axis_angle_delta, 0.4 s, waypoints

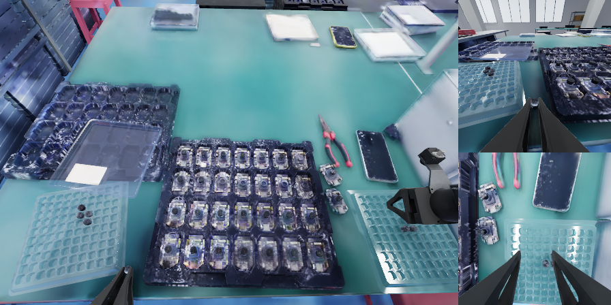R 491 -424 65, 35 3 -94, 4 -100 -2, 51. L 371 167 25, 97 -7 -23, -8 -100 -1, 12. Camera 330 -21 518, 55 -4 -83, -2 -100 3

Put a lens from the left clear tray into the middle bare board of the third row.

right position: 0.0 0.0 0.0; gripper: 5.2
left position: 0.1 0.1 -0.5; rotation: 0.04 0.58 0.82 0.4; gripper: 0.6
